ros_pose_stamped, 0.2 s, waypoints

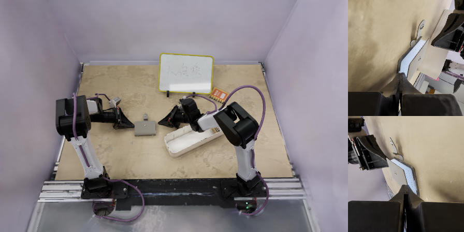R 326 66 38, 33 80 -50, -22 -45 -87, 0. L 321 220 18, 17 -87 -47, 12 -45 88, 0. Camera -159 13 957, 49 -1 -87, -1 -100 1
right_pose: {position: {x: 0.3263, y: 0.0660, z: 0.0376}, orientation: {x: -0.846, y: 0.180, z: -0.091, w: 0.494}}
right_gripper: {position: 0.0000}
left_pose: {position: {x: 0.3206, y: 0.2200, z: 0.0182}, orientation: {x: 0.851, y: 0.097, z: 0.042, w: 0.515}}
left_gripper: {position: 0.0000}

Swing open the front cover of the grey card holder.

right_pose: {position: {x: 0.3292, y: 0.0699, z: 0.0380}, orientation: {x: -0.862, y: 0.104, z: -0.047, w: 0.494}}
left_pose: {position: {x: 0.3223, y: 0.2090, z: 0.0202}, orientation: {x: 0.853, y: 0.100, z: 0.049, w: 0.511}}
